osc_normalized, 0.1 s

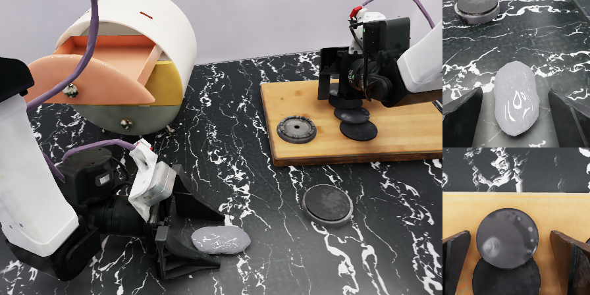R 529 -298 42, 92 -8 -39, -9 -100 0, 88. L 208 16 18, -16 -98 -10, -99 16 1, 74. Camera -49 4 433, 73 -3 -68, -10 -99 -6

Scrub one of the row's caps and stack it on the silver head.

[0.000, 0.000, 0.000, 0.000, 0.000, 0.000, -0.92, 0.000, 0.000, 0.000, 0.000, 0.000, 0.000, -0.67]
